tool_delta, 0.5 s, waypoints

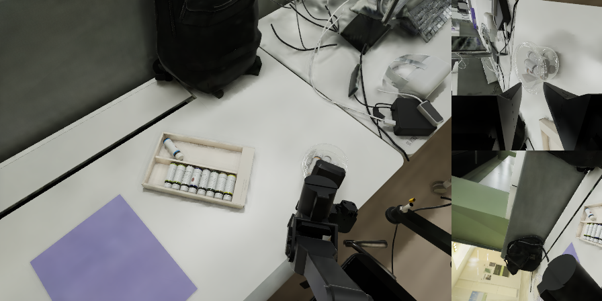R 221 653 300, 38 53 76, -23 85 -48, 30. Camera 772, 0 85 52, 100 0 0

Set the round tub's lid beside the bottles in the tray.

R502520523500500500501
